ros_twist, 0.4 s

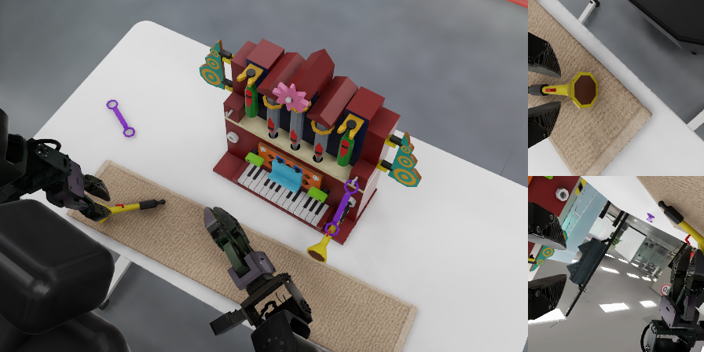R 388 13 172, 44 89 11, -52 15 84, 32. L 324 254 59, 29 -28 -91, 71 70 1, 31. Camera 5 -327 1204, 42 25 -87, 51 -86 0

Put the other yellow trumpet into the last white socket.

right_twist: {linear: {x: 0.000, y: 0.000, z: 0.000}, angular: {x: 0.00, y: 0.00, z: 0.00}}
right_gripper: {position: 0.033}
left_twist: {linear: {x: 0.014, y: -0.016, z: -0.051}, angular: {x: -0.01, y: 0.01, z: 0.00}}
left_gripper: {position: 0.029}
